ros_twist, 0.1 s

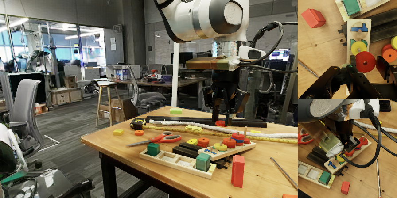R 555 -50 115, -9 -1 -100, 15 99 -3, 35. Camera 63 -305 298, 63 74 -22, 76 -65 -3

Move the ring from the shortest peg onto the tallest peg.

twist: {linear: {x: 0.141, y: -0.018, z: -0.024}, angular: {x: -0.01, y: -0.04, z: 0.00}}
gripper: {position: 0.000}
